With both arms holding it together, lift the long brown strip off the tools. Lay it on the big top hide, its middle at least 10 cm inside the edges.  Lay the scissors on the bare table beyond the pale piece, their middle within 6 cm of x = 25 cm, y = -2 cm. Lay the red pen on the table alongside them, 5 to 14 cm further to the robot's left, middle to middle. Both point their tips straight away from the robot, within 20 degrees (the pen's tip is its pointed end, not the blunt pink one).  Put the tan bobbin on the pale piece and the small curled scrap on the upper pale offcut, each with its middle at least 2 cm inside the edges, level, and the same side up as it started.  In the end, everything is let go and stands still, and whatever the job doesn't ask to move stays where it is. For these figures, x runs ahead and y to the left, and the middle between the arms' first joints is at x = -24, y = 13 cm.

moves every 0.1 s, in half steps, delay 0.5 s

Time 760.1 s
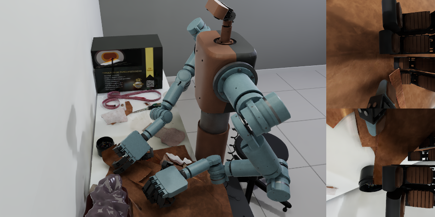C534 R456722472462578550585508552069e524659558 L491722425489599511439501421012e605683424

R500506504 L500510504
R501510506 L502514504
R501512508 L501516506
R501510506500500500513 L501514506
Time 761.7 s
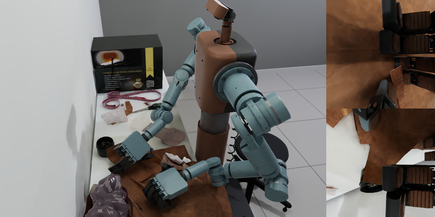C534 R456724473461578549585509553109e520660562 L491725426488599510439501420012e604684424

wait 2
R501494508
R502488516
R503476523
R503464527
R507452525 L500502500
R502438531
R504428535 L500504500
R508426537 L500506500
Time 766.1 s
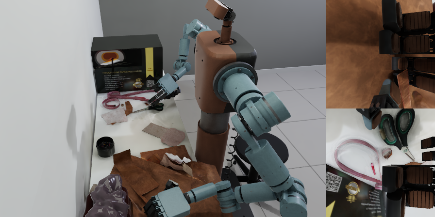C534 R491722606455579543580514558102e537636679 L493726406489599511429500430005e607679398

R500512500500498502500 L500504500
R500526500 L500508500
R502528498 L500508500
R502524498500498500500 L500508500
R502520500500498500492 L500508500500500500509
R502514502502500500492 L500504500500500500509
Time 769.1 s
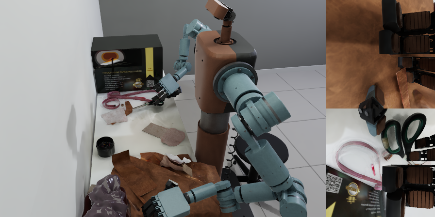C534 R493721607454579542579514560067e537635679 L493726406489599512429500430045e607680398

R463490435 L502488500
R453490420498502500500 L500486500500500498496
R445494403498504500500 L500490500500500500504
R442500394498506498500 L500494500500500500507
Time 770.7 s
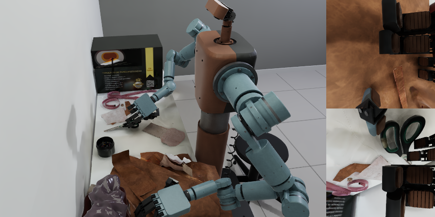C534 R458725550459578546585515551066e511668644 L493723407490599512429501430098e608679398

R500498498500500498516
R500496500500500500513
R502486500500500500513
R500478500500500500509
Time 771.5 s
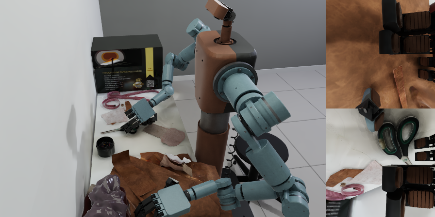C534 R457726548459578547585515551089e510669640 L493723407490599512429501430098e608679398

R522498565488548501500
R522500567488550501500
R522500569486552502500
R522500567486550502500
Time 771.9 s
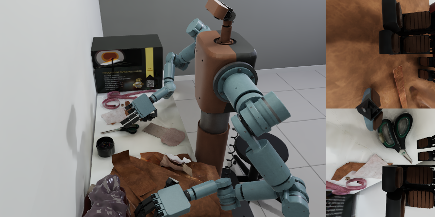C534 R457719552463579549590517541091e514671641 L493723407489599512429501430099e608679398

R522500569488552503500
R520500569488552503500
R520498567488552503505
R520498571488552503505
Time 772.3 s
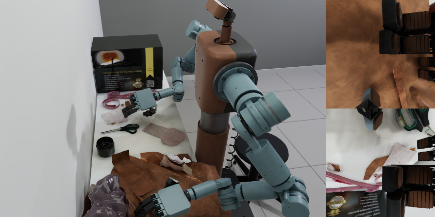C534 R461718568481583552598522502092e524678639 L493723407490599512429501430099e608679398

R520498569485552504500
R518498569487552505500
R518498569488552503500
R518498571488552503500
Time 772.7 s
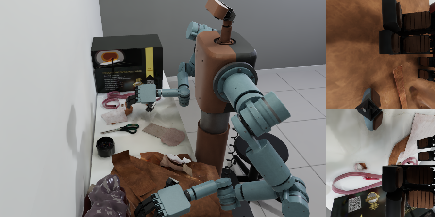C534 R465717586501588547587522457094e532684632 L493723407490599512429501430099e608679398

R519506563490540503500
R519512557492528501500
R521516547498516500500
R518518534
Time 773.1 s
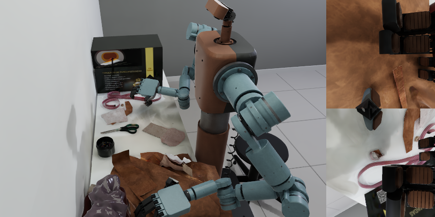C534 R469717600513592537566520428095e536686628 L493723407490599512429501430099e608679398

R510512517
R503504504
hold
hold
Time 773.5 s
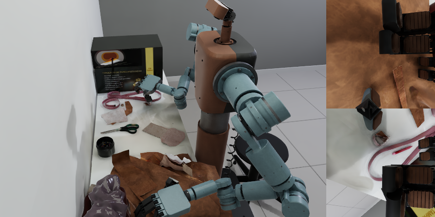C534 R473719612519595527547515413095e538687626 L493723407490599512429501430099e608679398

R490506513 L500484500
R479514526 L500466500
R474518535500504500500 L510448503504510498492
R473520537 L519438506507520495492
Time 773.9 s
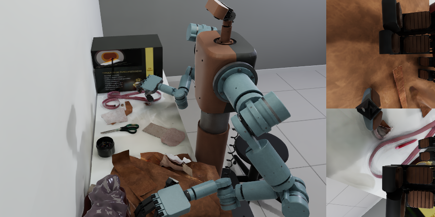C534 R474720614519594527547516413095e540686629 L493723407490599512429501430099e609678397

R483520524 L535430510509532493482
R492522513 L544424515513544491485
R500518502 L544434517511544491487
R504512497 L540442517509538491489
R512506483 L523472509503522494500
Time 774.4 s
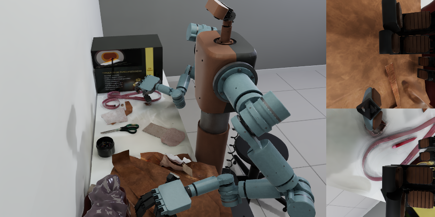C534 R469724620519594526546515412095e539686631 L495713407492599515424504435090e611672389

R519502474 L511496509498508498500
R524500469 Le507504507
R526500465
R526502465
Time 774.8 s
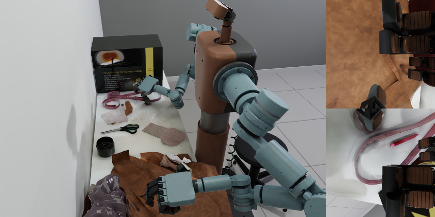C534 R468727622519594527545516412095e539686631 L503698409503597525409514460058e612655367

R526502465
R524500467
R524500467
R517494478
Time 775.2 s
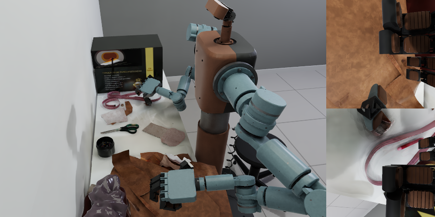C534 R473728615519594527545516412095e541687627 L505698410506597525408515463059e609648361

R507486489
R508488485498516504491
R513492477495530507491
R516502466493542511477
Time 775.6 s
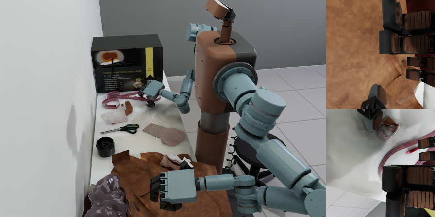C534 R478728609519594527545516412095e542688622 L505697410506597525408515463059e610648361

R521512460492550513481
R516516468495536507493e503490406
R509518479496518503500e511490439
R507520491498508502500
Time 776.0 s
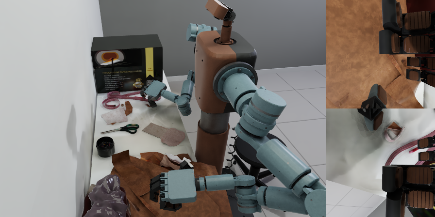C534 R481726605519596522530515406078e542688611 L505698410506597525408515463059e610648361

R502518496
R500510500
hold
hold
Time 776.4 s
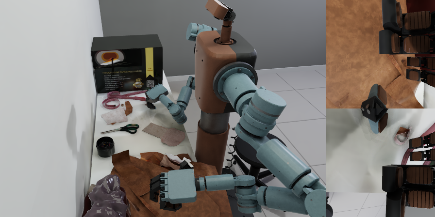C534 R483729600516598514507512401063e541687596 L505698410506597525408515463059e610648361

hold
R500490500
R500480500
R493484509500494500500
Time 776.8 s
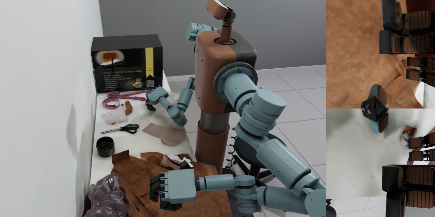C534 R483731600517598514507513401063e541687594 L505698410506597525408515463059e610648361

R487490521500490500500
R484496530500488500495
R482500534500486500495e523510545
R486506531502486500500e524508537
R493512523500490500500
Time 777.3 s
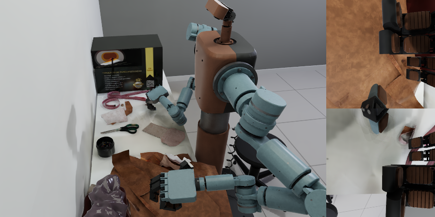C534 R483728600517598513508512401063e542688596 L505697410506597525408515463059e610648361

R495514511
R500516504
R500510500
hold
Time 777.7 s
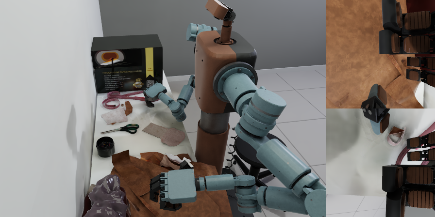C534 R479728607516598516519512403057e544689604 L505697410506597525408515463059e610648361

hold
hold
hold
R500502500
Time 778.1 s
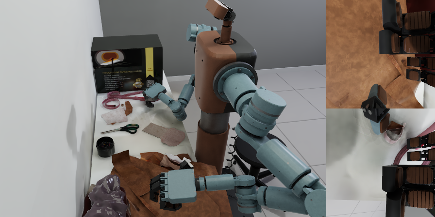C534 R479730608515598516521513403056e545689607 L505697410506597525408515463059e610648361

R500504500
R500504500
R502504500
R500500500
R500500500
R500500500
R500496500
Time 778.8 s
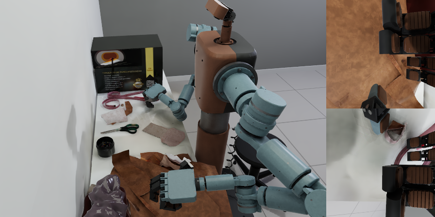C534 R479731608515598516521513403056e545689607 L505697410506597525408515463059e610648361

R500496500
hold
hold
hold
R500488502
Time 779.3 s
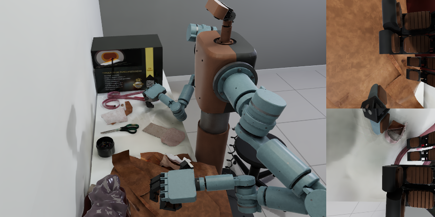C534 R479731608515597516521513403057e545689607 L505697410506597525408515463059e610648361

R500476502
R488478513502488498511
R477482523505480495511
R474488533507476493522
R469492537507472491519
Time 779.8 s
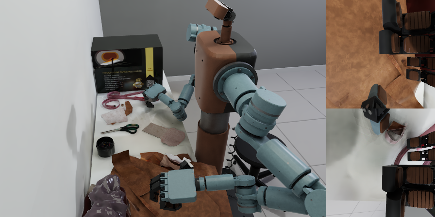C534 R479730607516598516521512403057e545689608 L505697410506597525408515463059e610648361

R474496533507474493522
R476498531507476495515
R488508519505486495508
R497516508
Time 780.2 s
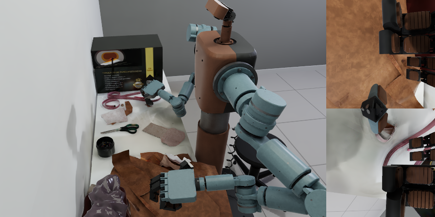C534 R475726611517596521534514407075e546689616 L505697410506597525408515463059e610648361

R500516500
R504510497
R512504483
R519502474
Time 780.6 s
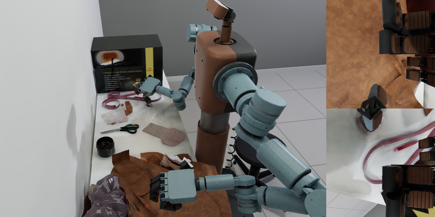C534 R470726618518594528549516414097e546688627 L505697410506597525408515463059e610648361

R524502471
R524500469
R524500469
R526502467
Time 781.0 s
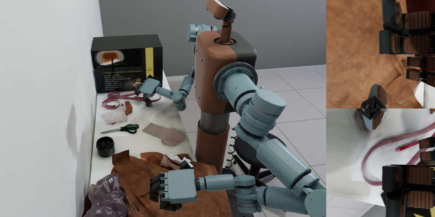C534 R471728616518594528549516414097e547688627 L505697410506597525408515463059e610648361

R517494478
R510488487
R510488487498510504490
R512490483495520507490
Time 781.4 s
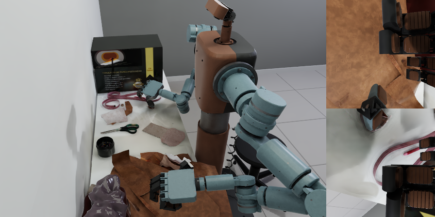C534 R477728609518594528549516414097e549689622 L505697410506597525408515463059e610648361

R519502472491532511475
R527512463490542513480
R520516470493530509492
R510518481496516503500
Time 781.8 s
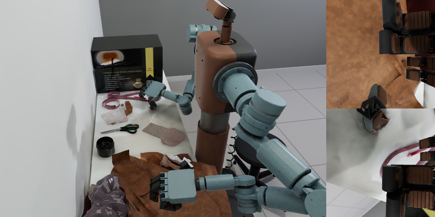C534 R480727606519594527547516413094e549689617 L505697410506597525408515463059e610648361

R507518495500506500500
R502516498
R500510500e511500491
Re509500493
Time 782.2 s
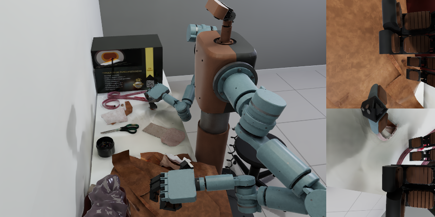C534 R484729600515598516522513403063e548689603 L505697410506597525408515463059e610648361

hold
hold
hold
R502496500500504500500
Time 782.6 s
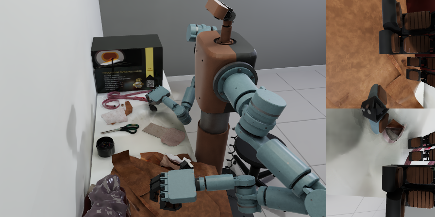C534 R484731600514598516520513403061e548689599 L505697410506597525408515463059e610648361

R502492498500506500500
R500498496500512500493
R500504496500518500492
R501504494500512500493
R501504494500508500495
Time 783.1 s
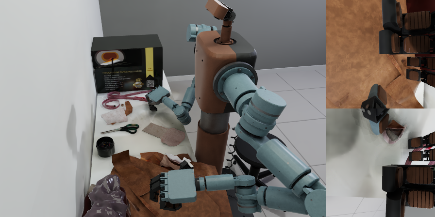C534 R484731600515598516519513403061e548688598 L505697410506597525408515463059e610648361

R500506496500504500493
R498506496500500500495
R500506498500500500494
R500504498500500500495
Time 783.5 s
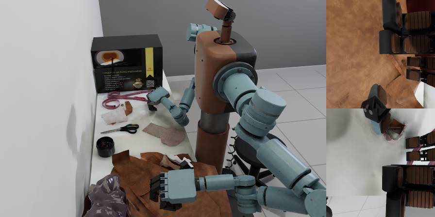C534 R485731599517598515510513401050e546687593 L505697410506597525408515463059e610648361

R500502498500500500492
R500502498500500500494
R500502498500500500494
R500502498498500500495
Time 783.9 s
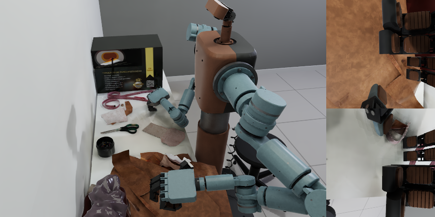C534 R485732598516598514508513401038e545687591 L505697410506597525408515463060e610648361

R498500498
R498498498
R500488498
R500478498
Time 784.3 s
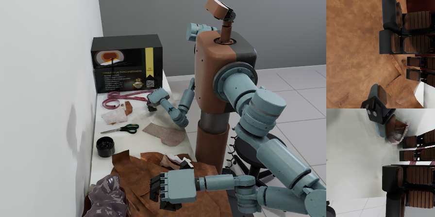C534 R485733598517597515508514401028e545687591 L505697410506597525408515463060e610648361

R500468500
R498462500
R498476500
R498494500e508500497
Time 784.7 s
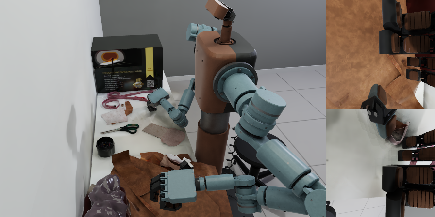C534 R485732598517598513508512401026e545687591 L505697410506597525408515463060e610648361

Re509500495
hold
hold
hold
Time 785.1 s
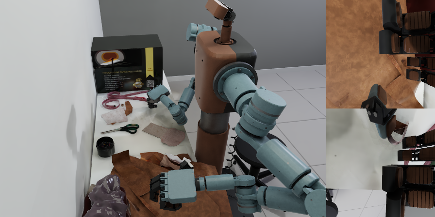C534 R485726597517598513508512401026e545687592 L505697410506597525408515463060e610648361

R482496496
R463490490
R440488481500496500500
R426486475500490500500
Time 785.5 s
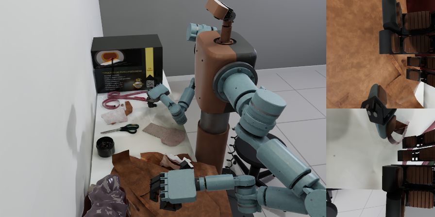C534 R485725598517598514508512401026e544687592 L505697410506597525408515463060e610648361

R413490471500476502500
R407496471500464502500
R403500472502458500500
R401502470500456500500
R399500472500454502500
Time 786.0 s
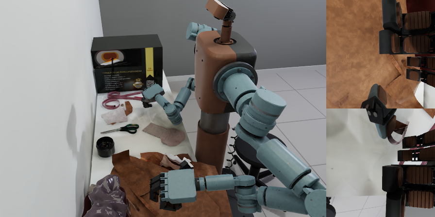C534 R473723594517597515512513401026e538686590 L505697410506597525408515463060e610648361

R399500472500454502500
R412506477502466500500
R420508480502474500500
R441508485500486500500
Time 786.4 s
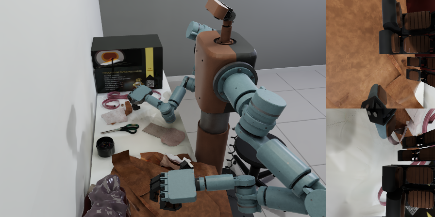C534 R449724586511598519546512412026e531685595 L505697410506597525408515463060e610648361

R459508491
R480506498
R494500497
hold
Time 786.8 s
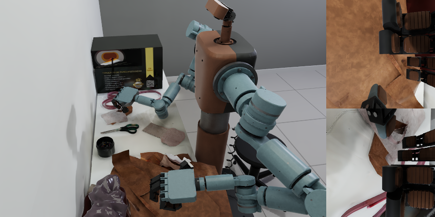C534 R431725580506598521566513426026e524684600 L505697410506597525408515463060e610648361

hold
hold
hold
R500510500
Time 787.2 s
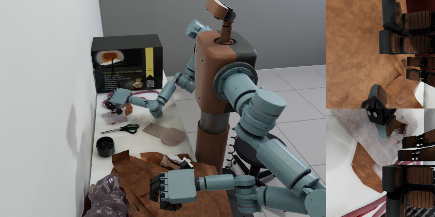C534 R427726580505597522566513426026e521682598 L505697410506597525408515463060e610648361

R500518500
R502516500
R502514498
R500506498500498500512
R500498500502498500512
R500496500500500500514
R500496500500500500510
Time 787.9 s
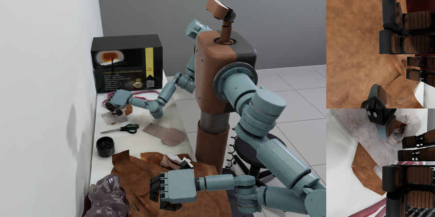C534 R427729580506597522566513426026e521682598 L505697410506597525408515463060e610648361

R500488500500500500511
R500482502500500500508
R503474508498506500500
R508468515498512500500
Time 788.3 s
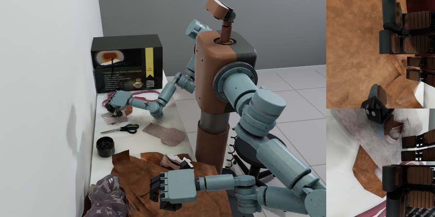C534 R427729579505598522567513427039e521682597 L505697410506597525408515463060e610648361

R518476534496530502500
R528486552496544502500
R533492558496550500500
R535494565494554499500
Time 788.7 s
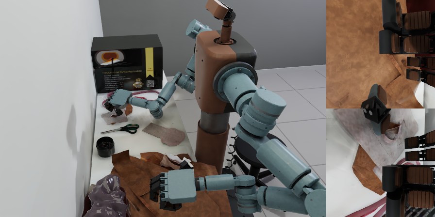C534 R427725579506597522566513426049e521682597 L505697410506597525408515463060e610648361

R527498564494548499500
R517502560496540500500
R500506548498524500500
R488508535498510500500
